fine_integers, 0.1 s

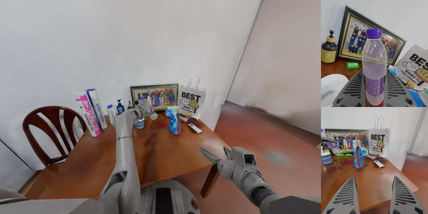R 207 -268 167, 92 -2 -39, -2 -100 1, 119. L 601 116 201, 91 -21 -35, -4 -90 44, 67. Base. Camera -123 24 592, 89 -1 -46, -1 -100 1
20696,-26753,16678,25978,-161,17289,11879,60082,11573,20119,22726,3076,14953,6676,0,0,0

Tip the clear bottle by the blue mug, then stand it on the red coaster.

20697,-26752,16692,25976,-161,17292,11879,60506,12026,20019,22273,4248,14491,5612,-18,-2,0
